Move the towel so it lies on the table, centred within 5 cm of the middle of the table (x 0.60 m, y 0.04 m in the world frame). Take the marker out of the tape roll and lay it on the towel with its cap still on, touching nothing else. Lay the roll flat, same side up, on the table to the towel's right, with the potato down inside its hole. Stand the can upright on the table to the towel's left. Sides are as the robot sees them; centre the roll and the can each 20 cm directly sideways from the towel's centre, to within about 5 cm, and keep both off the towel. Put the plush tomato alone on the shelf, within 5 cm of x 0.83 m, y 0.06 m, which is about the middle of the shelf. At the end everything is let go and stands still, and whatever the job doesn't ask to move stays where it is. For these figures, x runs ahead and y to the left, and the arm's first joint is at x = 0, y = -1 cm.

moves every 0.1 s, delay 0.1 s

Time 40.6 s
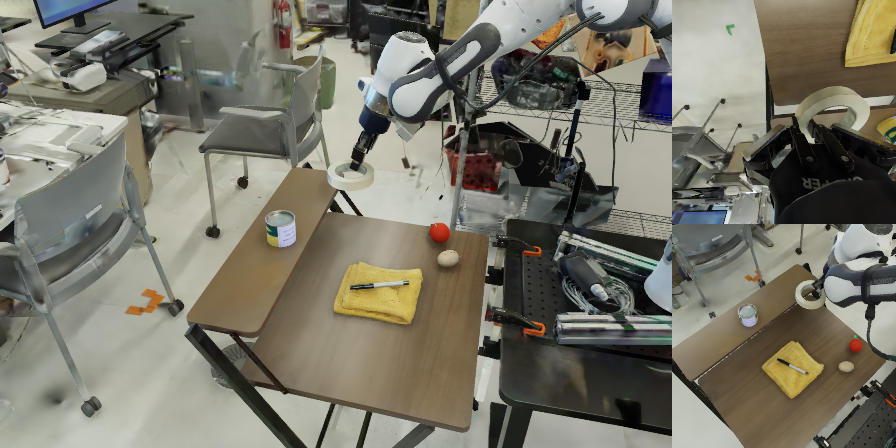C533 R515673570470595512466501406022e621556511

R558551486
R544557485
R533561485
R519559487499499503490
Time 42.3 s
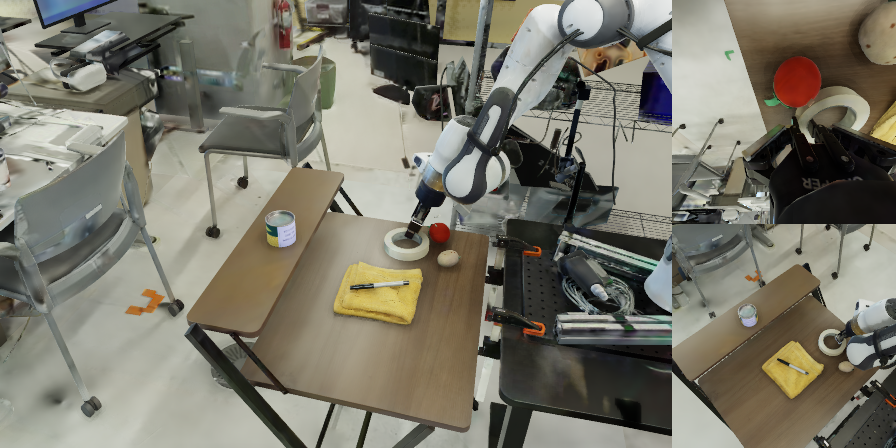C533 R548716561470595511467500406022e621567521

R482500506
R486499504
R491499502
R497499500
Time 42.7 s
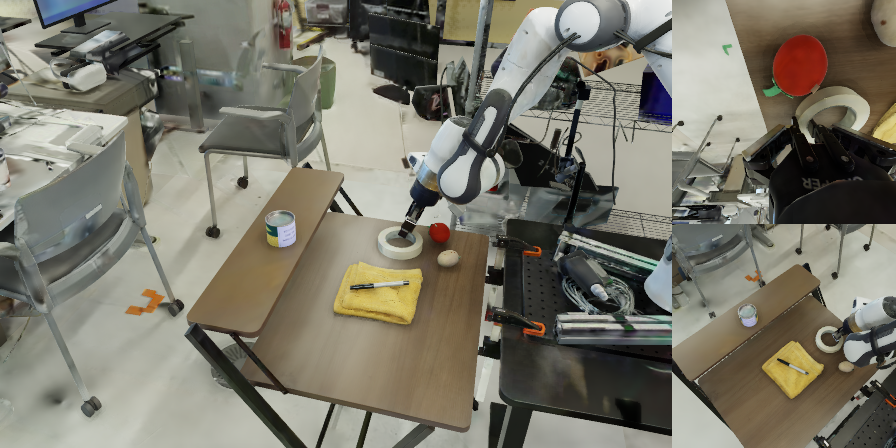C533 R544717563468594511467500405022e621569522

hold
R502499499
R502498498
R502498499
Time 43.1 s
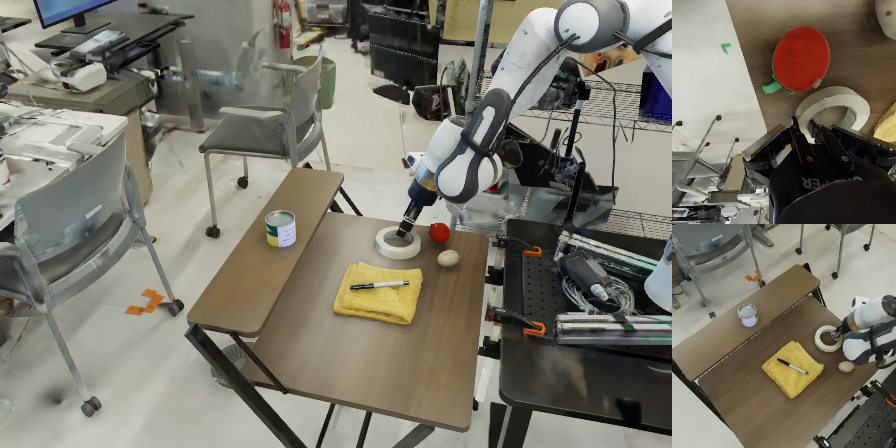C533 R543717563468594511467500405022e621570523

R502498498
R502498498
R502498498
R502498499
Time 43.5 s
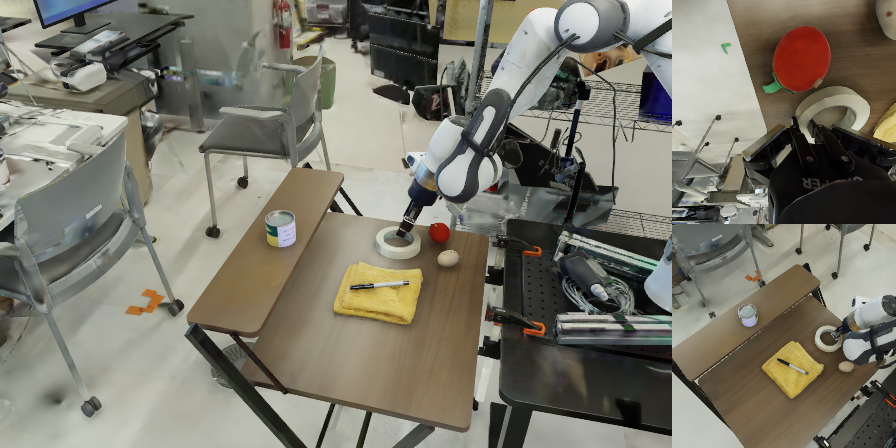C533 R543717563468594511468500405022e621570523

R502498499
R502498499500501499521
R502498499500501500521
R501498499500501500521
R502499499500501500513
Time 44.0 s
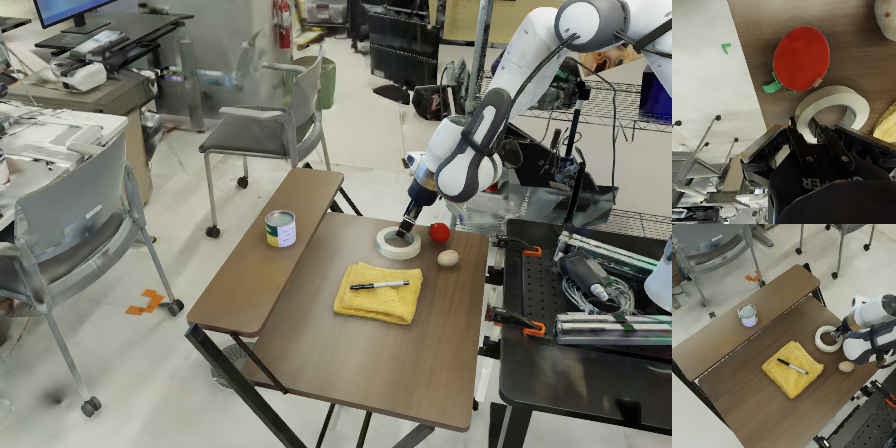C533 R543716563468594510468500405033e621569523

R505490497
R508482496
R513472493501497498500
R517466489502493496500
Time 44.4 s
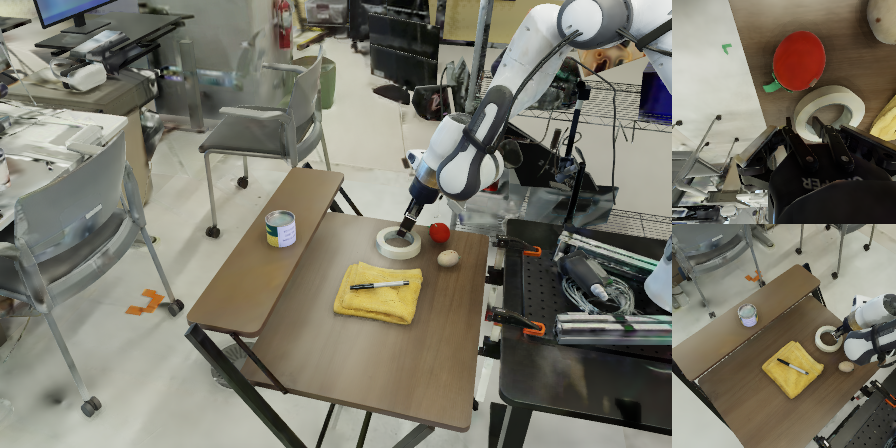C533 R544714562468594511468500405042e622567522

R524466481503483492500
R529469474504475489500
R533474470505468487530
R534478469505464485530
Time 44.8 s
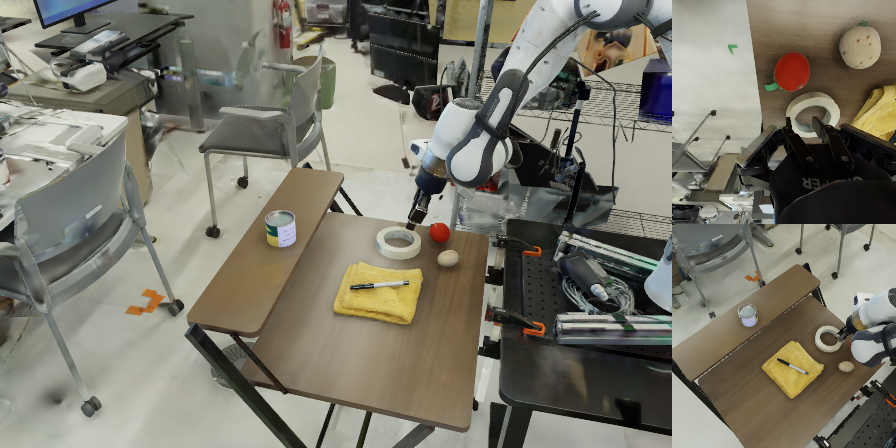C533 R549705556474596508484504401043e626558517

R533481468504462485528
R531483468504460486518
R528484468502461487509
R526486467501462488500
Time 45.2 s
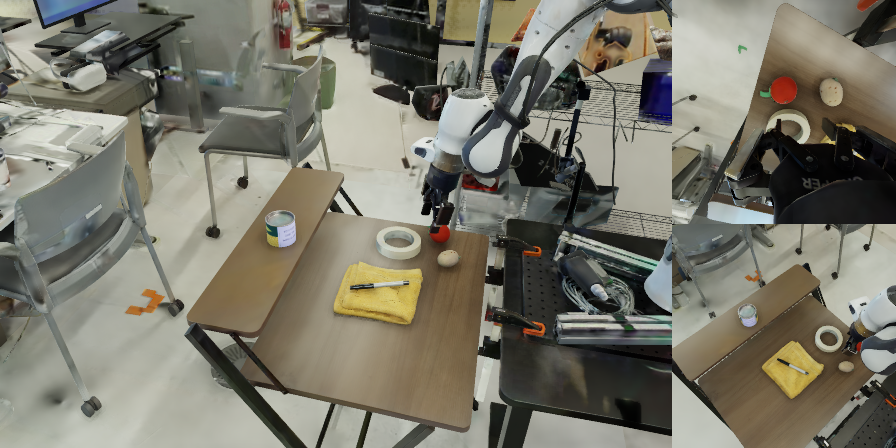C533 R559700547487599504522507403072e631549512

R523489470499467491500
R521491472499470493500
R517497478499477495500
R514501482499481496500
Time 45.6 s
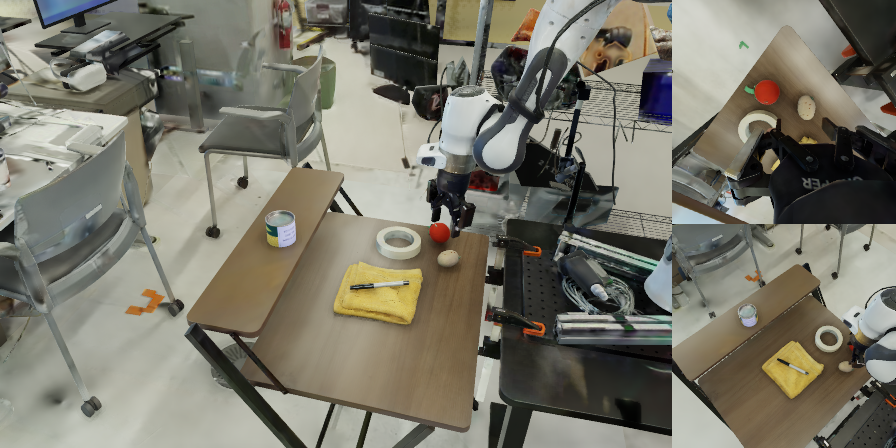C533 R567698537498600501552502415072e634544508

R507502489499488498500
R500501495499492500500
R496499500500495501500
R494498502500496502500
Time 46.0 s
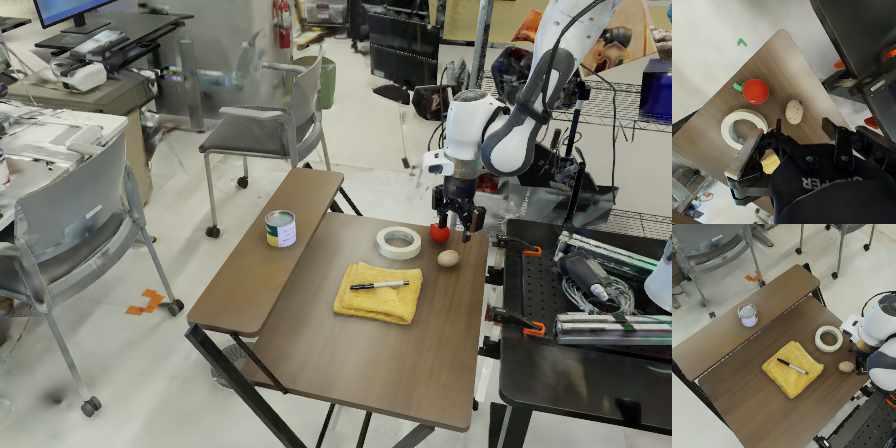C533 R571699533502600500561499421072e635543508

R494498502500497502500
R494498502500497502500
R494498502
R495499501
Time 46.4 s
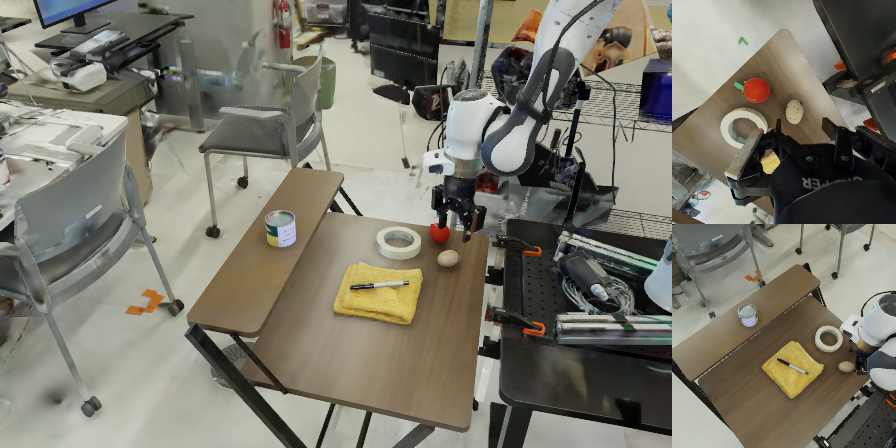C533 R571698533501600500563499422072e635543508

R495500501
R496501501
R496501501
R497501501
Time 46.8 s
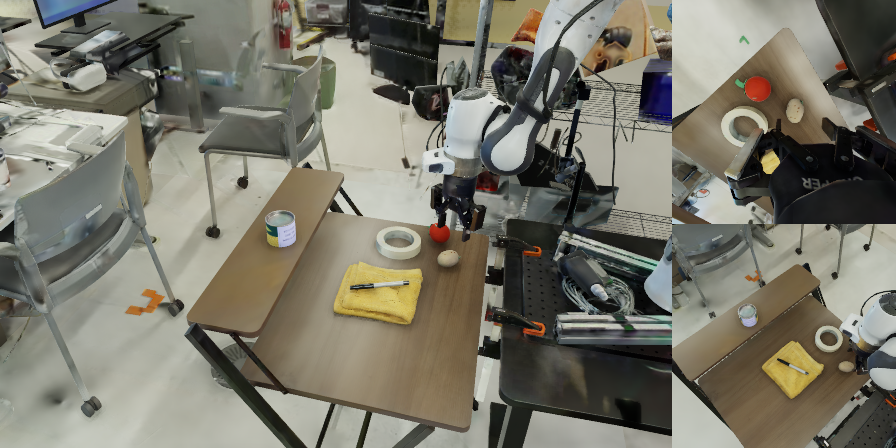C533 R570698533501600500564500423072e636543508

R497501501
R498502500
R499502500
R499502500
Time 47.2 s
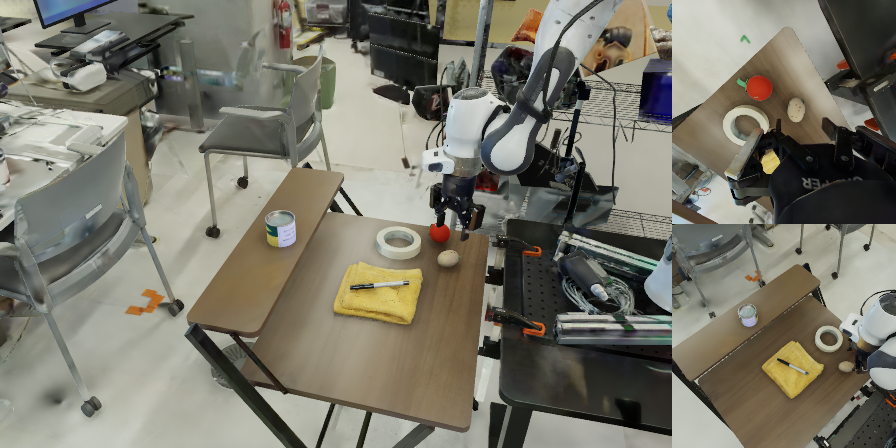C533 R569698534500600500564500423072e636543508

R500502500
R500502500
R500502500
R500502500
R499502500
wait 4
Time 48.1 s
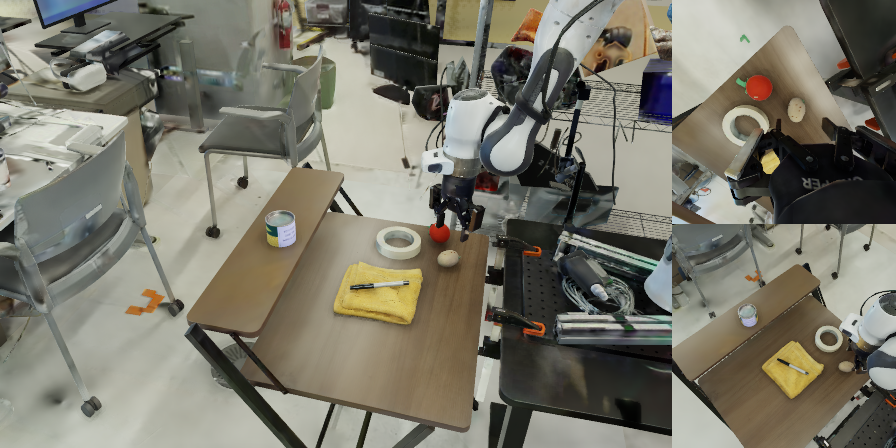C533 R569698534500600500563500423072e635543508

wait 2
R500509499
R500519499
R499533500
R497545501
R495545502
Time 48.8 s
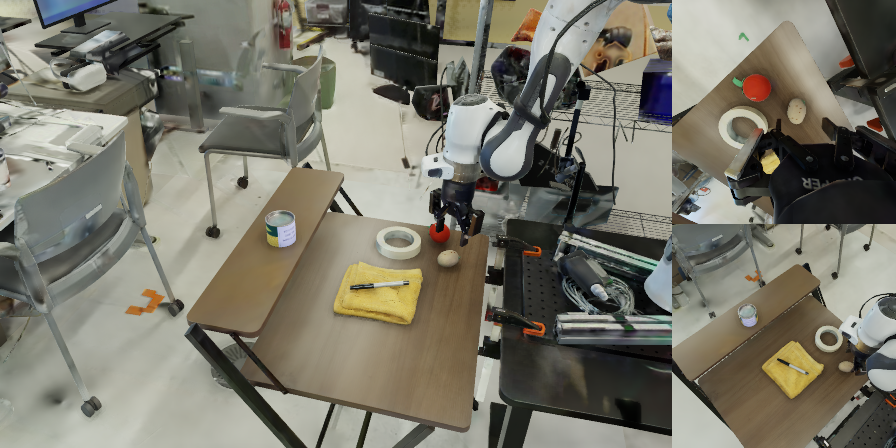C533 R569703533499600499564500423072e633546510

R494542503
R494532503
R495524504
R496515504
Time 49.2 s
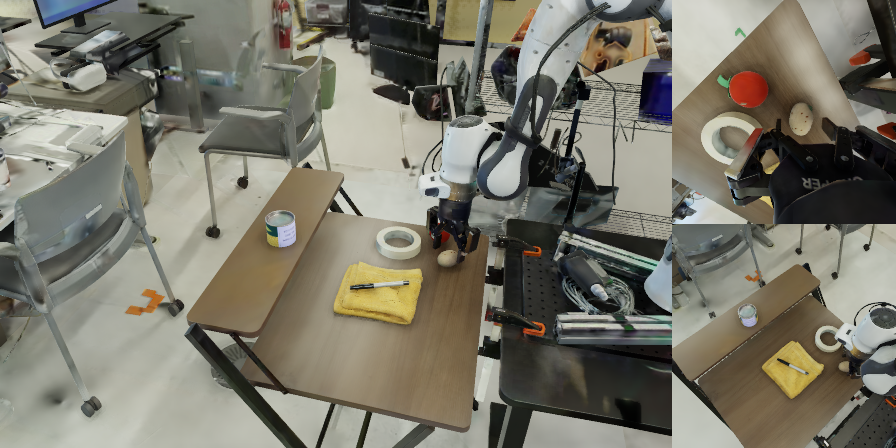C533 R569715533500600498564499423072e626554514

R497509503
R498505503
R499502502
R500501501502501499460
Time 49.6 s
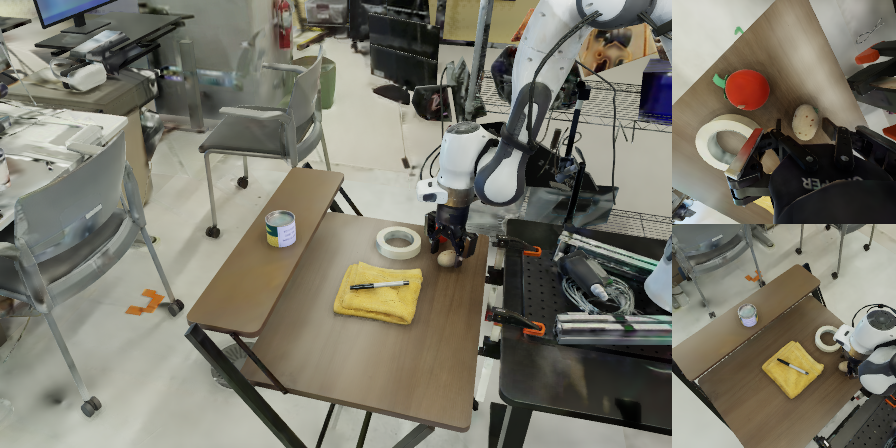C533 R568718534500600498564499423072e624557515

R500501500502501499460
R501500500502501499460
R502499500502501499460
R503498500502501499460
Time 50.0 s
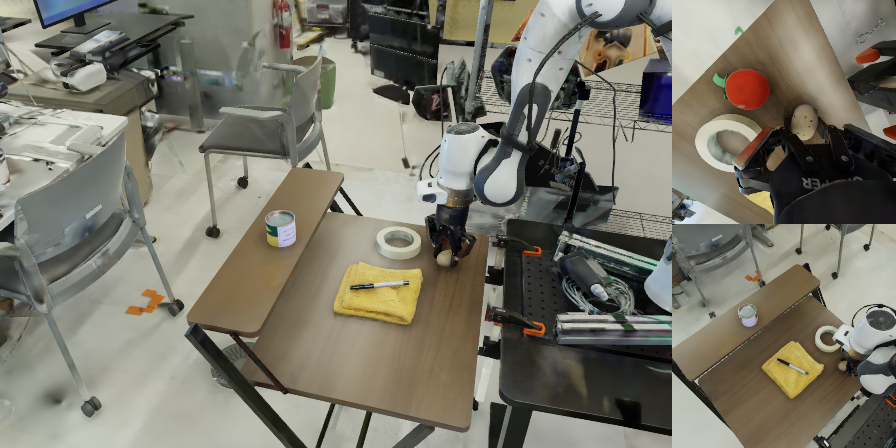C533 R568718534500600498564499423044e624557515

R504498499502501499460
R504497499502501499467
R505495498502501499467
R505496498501501499467
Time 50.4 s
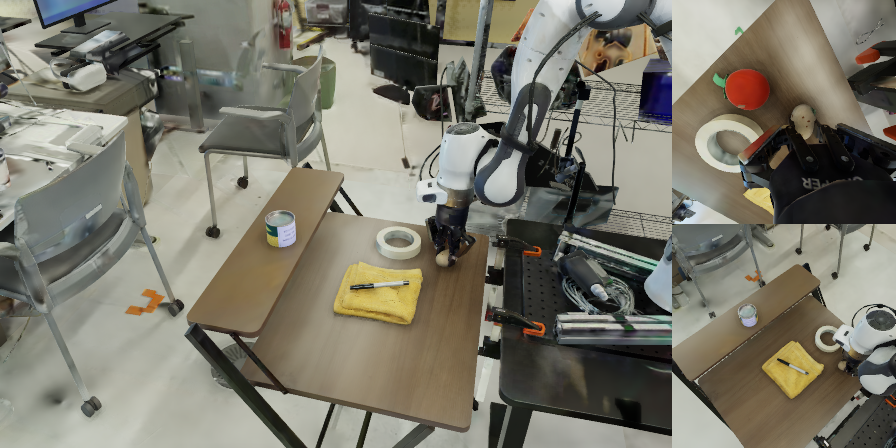C533 R568718534500600499564499423033e624557515

R505496498
R505486498
R505475498
R496466504
R490459509
R473459521
R457461531
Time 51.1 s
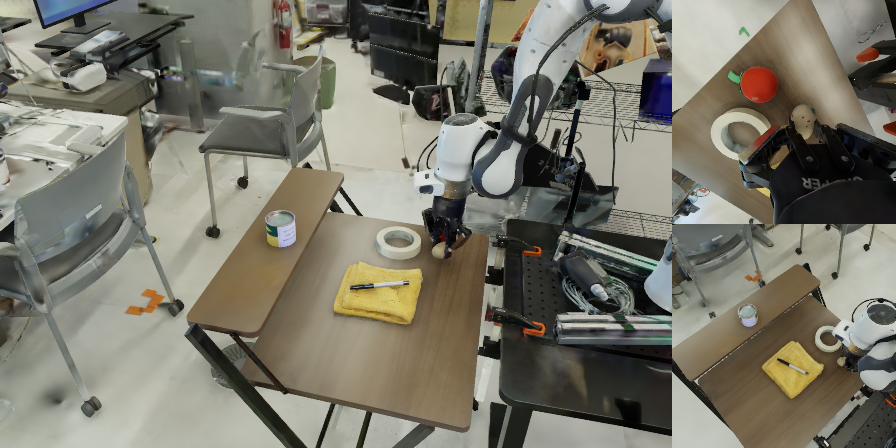C533 R564712536498600500564501423033e626554514

R448471536
R444481536
R451496530
R458508524
